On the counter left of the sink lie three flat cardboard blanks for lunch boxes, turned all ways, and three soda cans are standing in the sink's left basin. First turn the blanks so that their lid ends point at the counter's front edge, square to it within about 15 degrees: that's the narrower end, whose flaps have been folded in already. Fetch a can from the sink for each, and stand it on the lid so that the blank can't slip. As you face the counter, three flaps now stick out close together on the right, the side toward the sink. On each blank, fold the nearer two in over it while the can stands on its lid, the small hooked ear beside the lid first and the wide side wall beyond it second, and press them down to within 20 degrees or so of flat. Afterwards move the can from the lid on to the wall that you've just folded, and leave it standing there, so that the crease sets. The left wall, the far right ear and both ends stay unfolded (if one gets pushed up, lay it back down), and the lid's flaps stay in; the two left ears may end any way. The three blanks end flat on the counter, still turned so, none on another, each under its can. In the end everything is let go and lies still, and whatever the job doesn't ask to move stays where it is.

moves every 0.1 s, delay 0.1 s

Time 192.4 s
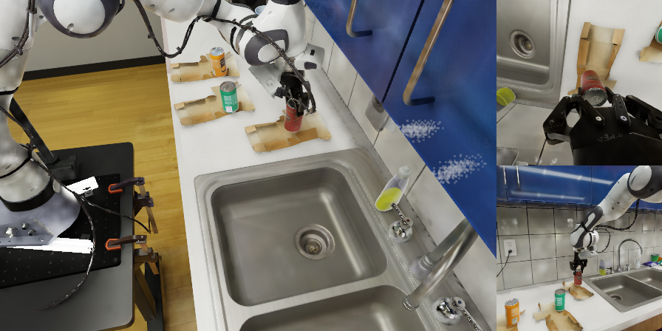C550 R535669445518598507455501589058e426557393

R543501504
R530504504
R519508503
R511510502
R506509501
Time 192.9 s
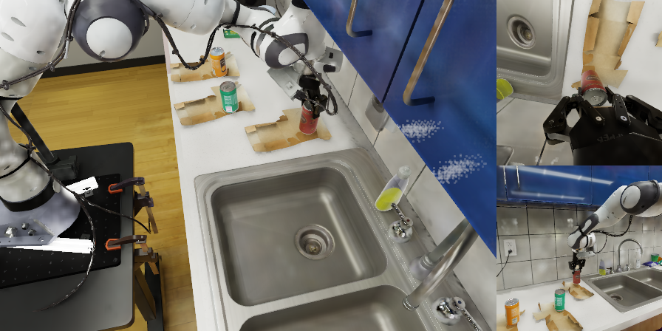C550 R548673446518598507455502589058e434569395

R505506501
R504504500
R505503500
R505502501
R505501501
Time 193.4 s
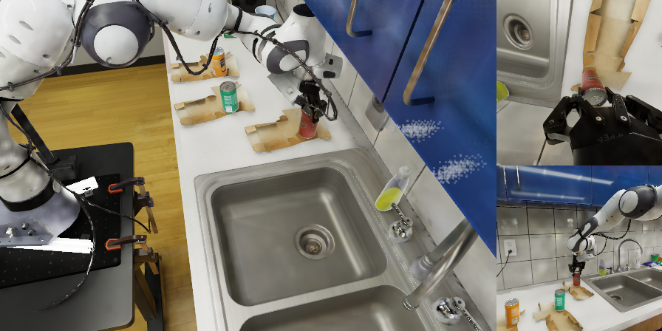C550 R548677446517598506455502589058e435572395

R505501501
R505500501
R505500501
R505500501
R504500501
R504500500
R504500500
